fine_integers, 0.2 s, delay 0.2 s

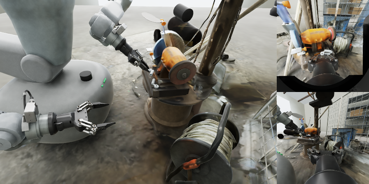R 313 -267 320, 87 47 -14, 47 -88 0, 96. L 425 37 337, 74 -5 -67, -7 -100 0, 21. Camera 455 -611 699, -9 78 -62, 99 12 0
31286,-26663,32042,-20908,-5277,-18236,9610,42537,3747,33694,28444,-947,12660,2133

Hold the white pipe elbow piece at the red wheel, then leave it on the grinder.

31289,-26655,32050,-20891,-5281,-18234,9660,41697,7205,30960,28772,-371,12471,0
